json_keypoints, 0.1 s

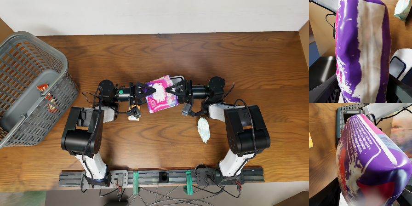R 332 -30 195, 1 100 0, -1 0 100, 58. L 332 35 186, 1 -100 0, -3 0 -100, 56. Camera 39 30 944, 32 0 -95, -2 -100 0
{"right": {"points": [331.4, -150.1, 194.8, 332.5, -30.1, 155.8, 331.9, -30.0, 233.5]}, "left": {"points": [330.9, 154.5, 186.3, 331.0, 34.6, 148.1, 333.5, 34.4, 223.9]}}

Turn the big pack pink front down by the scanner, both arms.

{"right": {"points": [329.4, -150.3, 190.2, 328.5, -30.3, 156.7, 329.4, -30.2, 223.3]}, "left": {"points": [330.7, 154.5, 189.6, 331.5, 34.6, 153.4, 333.1, 34.5, 225.3]}}
